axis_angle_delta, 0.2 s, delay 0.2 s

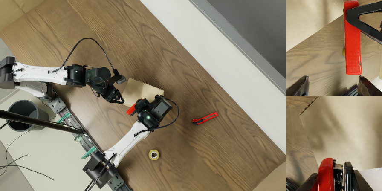R 340 -115 177, 16 62 -77, 1 -78 -62, 29. L 271 -42 205, 27 -71 -65, 1 -67 74, 42. Camera 215 -277 1225, 15 17 -97, 77 -64 0

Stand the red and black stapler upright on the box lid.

right position: 0.0 0.0 0.0; rotation: 0.67 0.63 0.40 0.1; gripper: 2.4
left position: -0.1 -1.6 1.1; rotation: -0.43 0.83 0.37 6.4; gripper: 4.3
